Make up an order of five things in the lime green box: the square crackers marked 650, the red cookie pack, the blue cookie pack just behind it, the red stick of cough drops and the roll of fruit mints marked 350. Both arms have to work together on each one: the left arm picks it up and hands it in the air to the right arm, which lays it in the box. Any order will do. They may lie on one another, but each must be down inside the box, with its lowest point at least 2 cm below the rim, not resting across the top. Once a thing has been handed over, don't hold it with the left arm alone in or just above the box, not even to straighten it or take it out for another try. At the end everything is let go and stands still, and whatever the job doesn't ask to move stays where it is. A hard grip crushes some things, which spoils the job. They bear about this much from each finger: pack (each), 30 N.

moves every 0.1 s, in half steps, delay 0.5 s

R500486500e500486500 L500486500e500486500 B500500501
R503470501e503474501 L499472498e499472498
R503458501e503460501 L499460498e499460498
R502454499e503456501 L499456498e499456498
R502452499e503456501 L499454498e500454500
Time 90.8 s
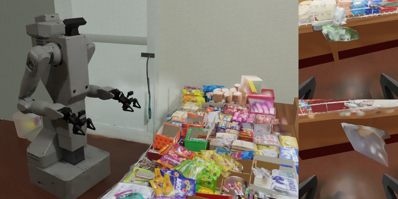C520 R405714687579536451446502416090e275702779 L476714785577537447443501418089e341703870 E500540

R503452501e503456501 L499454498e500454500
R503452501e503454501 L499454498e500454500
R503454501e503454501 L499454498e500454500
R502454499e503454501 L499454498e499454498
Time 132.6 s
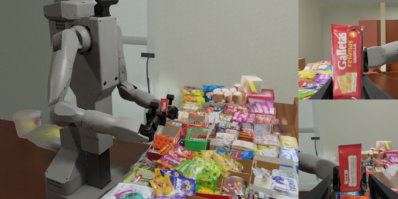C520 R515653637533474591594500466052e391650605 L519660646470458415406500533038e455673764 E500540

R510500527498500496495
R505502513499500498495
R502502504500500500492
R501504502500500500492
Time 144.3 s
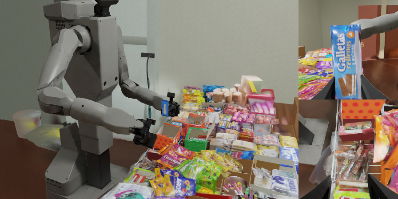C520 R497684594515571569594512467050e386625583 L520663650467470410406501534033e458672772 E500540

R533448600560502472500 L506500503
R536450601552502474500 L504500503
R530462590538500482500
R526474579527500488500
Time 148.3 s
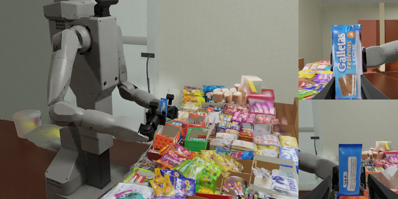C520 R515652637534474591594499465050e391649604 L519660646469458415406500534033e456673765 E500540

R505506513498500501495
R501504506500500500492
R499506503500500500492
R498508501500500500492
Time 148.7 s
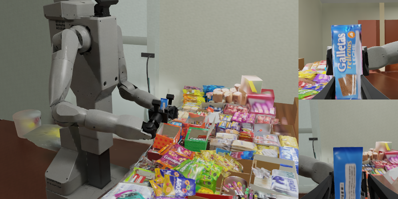C520 R519652644534473590593501464050e393650606 L519660646469458415406500534033e456673765 E500540

R500508500499500503492 L496504502
R501506502499500503495 L496504502
R500506500500500500495 L497504499
R500506500500500500506 L497504499
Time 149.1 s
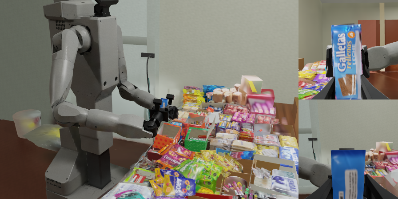C520 R520652647534474590594501465041e394651607 L519660646469458415406500534033e456673765 E500540

R500506500 L498504501
R500506500 L498504501500500500523
R500504500 L498504501500500500523
R499504498 L502504499500498500514
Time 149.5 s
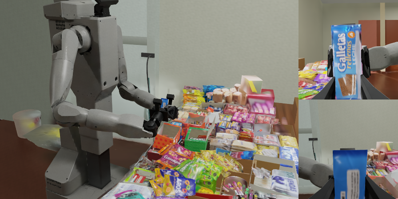C520 R520652648534474590594501465038e394651607 L519660646469458415406500534033e456673765 E500540

L504504498
L502504499
hold
hold
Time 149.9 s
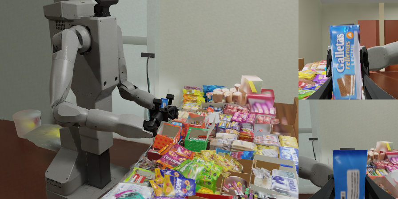C520 R520652647534474590594501465038e394651607 L519660646468458415406501535047e456673765 E500540

R498506496496500502500 L502504504
R497508490493500504500 L505502509
R487522464475500509500 L515504533504500498500
R480530441460500514500 L526508557508500498500
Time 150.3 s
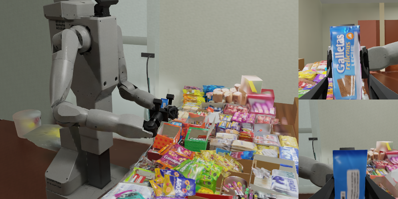C520 R520652647534474590594501465038e394651607 L519660646469458415406501534054e456673765 E500540

R472534406442502519500 L548518585521498493500
R484516427461502512500 L537520564520498494500
R480518424455502513500 L543522572527500490500
R487516459471500509500e487476475 L527516547520500496500
R475528441458498515500e484466470 L534520555529500491500
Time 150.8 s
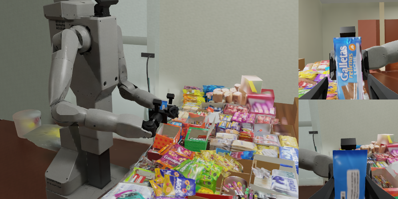C520 R518657645534486593594502466038e392648603 L520659649468459414406501534054e457673768 E500540

R484520454472502511500 L535524552529498491500
R475528432458500515500 L547526566538498486500
R483516452472500511500 L544520556531498490500
R482518432456500512500 L549524567537500489500
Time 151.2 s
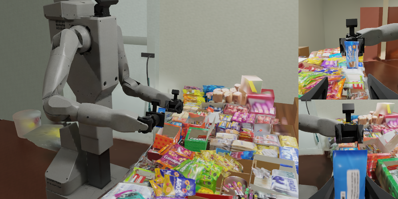C520 R514662630535520591593500464038e387637592 L529662663468473409406500533054e462671780 E500540

R488512452471500509500 L543518554531500490500
R479522432457500514500 L550518564538500486500
R487514450469502510500 L542516553531498490500
R479520432457500514500 L551520566540498485495
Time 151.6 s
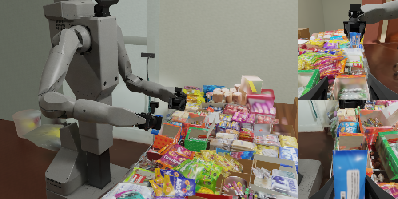C520 R509668620532546583593501464038e385631587 L535666673468496405405499532054e468667791 E500540

R486512453472500511500 L540518553531500490495
R482518432457500514500 L552522567540500485492
R487514455471500509500 L543516554531498490492
R481520435457500514500 L557522574543498486492
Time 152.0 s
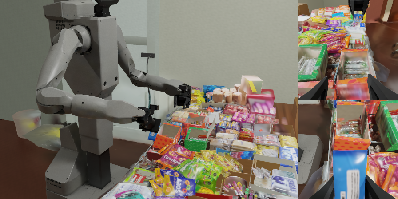C520 R505673608526568568593500464038e384625583 L545670685469521407405498531054e476661802 E500540

R470532410441502520500 L575528598556498481492
R466538394431500523500 L591534615567498478492
R471534400439500521500e514496497 L607522624566494476492
R479544418450500517500e516510505 L604520619565494477492
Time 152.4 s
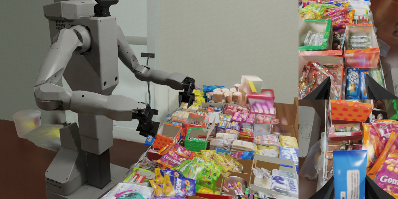C520 R501678597519586547593499464038e384619580 L553675696473545415405498530046e484653811 E500540

R481560440460502515500 L593524611563496478492
R487568471476500510500 L580538594554496482493
R497562490488500504500 L571548582546496484500
R503552496 L553558556532496487500
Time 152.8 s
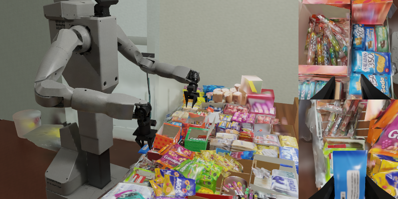C520 R494685578505600507593498464038e385615578 L566682715480578441404498529034e494641818 E500540

R499546498 L531570536520498494500
R498536501 L510568510509498500500
R499530503 L500562500
R501520502 L497540495
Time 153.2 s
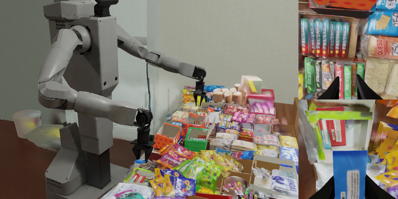C520 R490696567495598482593498465038e387617579 L583689737494598479403500526023e504630820 E500540

R501512502 L499524498
R498508501 L499514503
R500506500 L501508502
R500506500 L499506503
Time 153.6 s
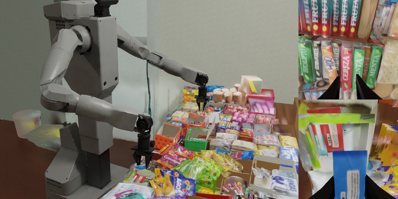C520 R491702566496598481593497463038e389620580 L589702745498600492403500524022e506631816 E500540

R498506501 L499506503
R498506501 L499506503
R498506501 L499506503
R500504500 L501506502
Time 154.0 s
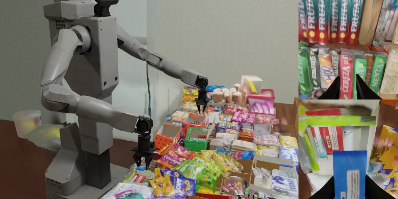C520 R491704566496598481593497464038e389621581 L589705743498600491403500524022e506633814 E500540

L501504502
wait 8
R500504500
hold
R500504500 L500504500
L500504500
L500504500
R500504500 L500504500
hold
hold
L500504500
L503508501500502500500
L506512503500504500500
R500504500 L509518504500504500500
L508520502499504498500
L505514497
R498504501 L500512496
L499516498
L499518498
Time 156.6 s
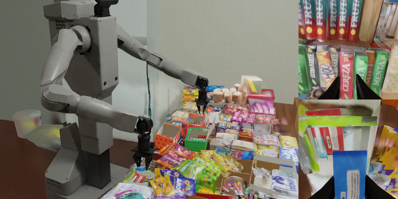C520 R491704566496598481593497464038e389621581 L590707745498600492403500526022e506633814 E500540

L498518496
L498516496
L498516496
L499512498
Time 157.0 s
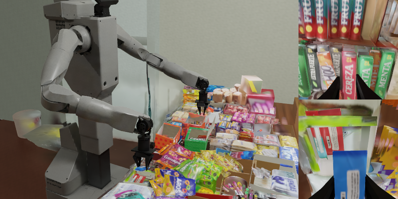C520 R491704566496598481593497464038e389621581 L591709745499600492404501527022e506634813 E500540

L499510498
L499508498
L499506498
L499506498
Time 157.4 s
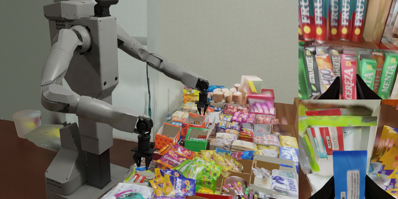C520 R491704566496598481593497464038e389621581 L591711745499600491404501527022e506634812 E500540

L499504498
R500504500 L499504498
L499504498
L499504498
L499504498
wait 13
L500504500
hold
hold
hold
R500512500498498501500 L501504502500500500495
R502520499496498500500 L501504502501500502495
R503536501494496497500 L500504500500500500492
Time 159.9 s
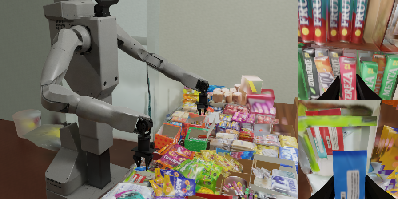C520 R491704566496598481593497464038e389621581 L591712745499600491404501527022e506635812 E500540

R505546502493494495500 L498506501500500500492
R501552502494494494500 L501504502500502500492
R501550502496494493500 L503502501500502500506
R506542511497494490500 L504492500
R510538519501494488500 L506486499
R513534529509494486500 L505458497
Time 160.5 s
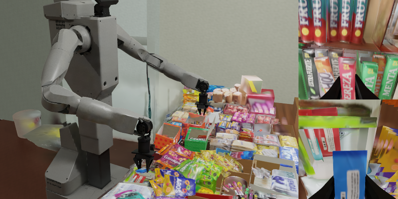C520 R492708565499597477594494466038e389622582 L591712745499600491404501527019e506635811 E500540

R515532537515496485500 L507432496
R514524526529498482500 L508408498
R515520519542498480500 L510396497496498497500
R504522503537502485500 L489396474486498503500
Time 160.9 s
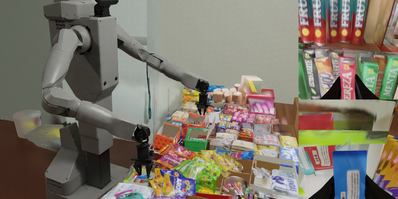C520 R493716566506596474595486471038e388626584 L591712745498600492404501528019e506634812 E500540

R497528499532502487500 L469400451476500506500
R496528500521500493500 L442418422467502511500
R495526498512500498500 L425438406460502515500
R502514504506500499514 L408462392455502517500
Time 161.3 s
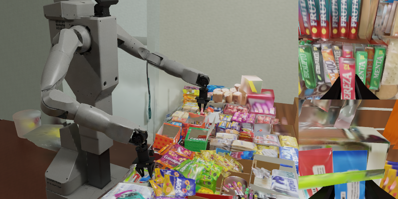C520 R497721573519598490594479472038e386629586 L590700744497600492404500529019e507631815 E500540

R504508507504500498506 L403476386453502518500
R501508506 L400480386453504518500
R501506506 L402476385453504518500
R499494507 L406472383450504517500
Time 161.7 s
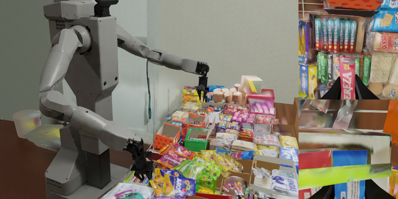C520 R496726572526596509592478467038e384631587 L585678733494596473404501528019e507628819 E500540

R499482507 L406468383450504517500
R494454506 L404470384450504517500
R492430498 L404468384450504517500
R494410497504502498500e466474482 L406466383449504518500
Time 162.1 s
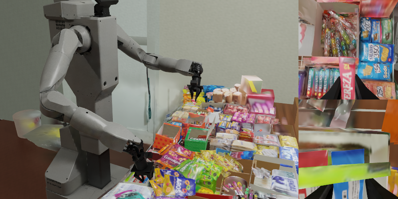C520 R497726572527596510591477467044e384631587 L568671710483581443404500529019e500637816 E500540

R495404503510500497500e466476484 L411464389450504517500
R498444505507500496500 L442476429468502513500
R499450528522496495500 L445474432470502512500
R498472526521498498500 L468480458479500507500
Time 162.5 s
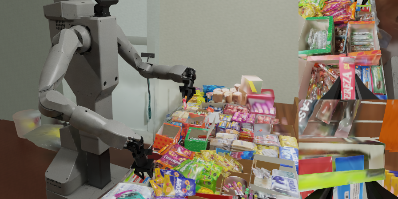C520 R497721575527596512592478467043e382629586 L550664687474554420405500531019e490651807 E500540

R505446536530496493500 L456474439471500509500
R509460520519498492500 L463482452477500508500
R513450536535496488495 L451482442474502511500
R520438562558492485495 L443476428468502513500
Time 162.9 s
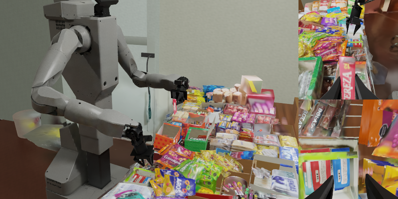C520 R497704576530594518591478465043e377624583 L535659668467527409406499534018e478662794 E500540

R522434579572490482492 L455478438472500511500
R527438581570492483495 L458484452480502509500
R526442586573492484500 L481492478488500504500
R528440587572492482500e533568548 L504498498
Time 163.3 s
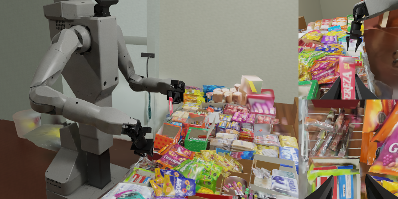C520 R498695584533586538591481463042e376624583 L528653658467510406406501534018e471667785 E500540

R529444589572492482500e536574555 L507500505
R529444596572492482500 L506500503
R530452598564492484500 L504500503
R531456599558492485500 L504500503
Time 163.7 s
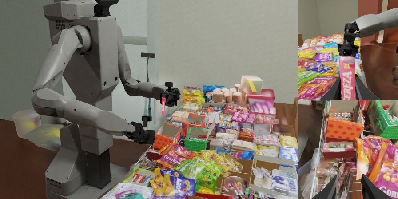C520 R503679599539553575591489461033e379629586 L518650646465493407406501535018e464670776 E500540

R530466586542494489500 L504500503
R526476574528496492500
R518488550513498495500
R511496528
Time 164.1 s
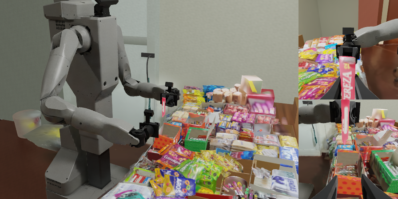C520 R508665617538504593593497462033e385641596 L518649646465492407406501535018e464671775 E500540

R507502512 L500504500
R504502503 L501504502
Re502496490 L501504502
Re501494488
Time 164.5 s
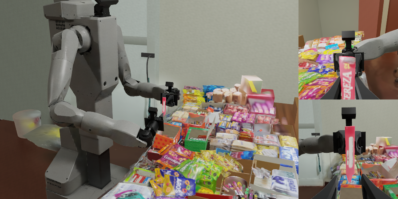C520 R513659634533476591594500466033e391650605 L519649646466491406406501534018e464671775 E500540

hold
R502498495
R501498497
R501502497
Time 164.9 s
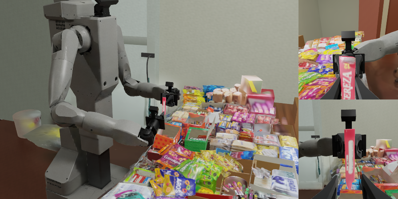C520 R515658636533474591594500466033e392651607 L519649646466491406406501534018e464671775 E500540

L499504498
hold
hold
hold
